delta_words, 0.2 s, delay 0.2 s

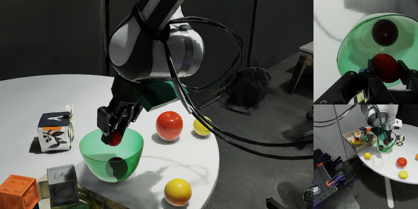R -103 475 781, -32 95 4, -59 -17 -79, 42. Camera 576, 0 45 89, 100 0 0

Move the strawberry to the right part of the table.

R left 1 down 3 away 1 tipaway 0 close 41
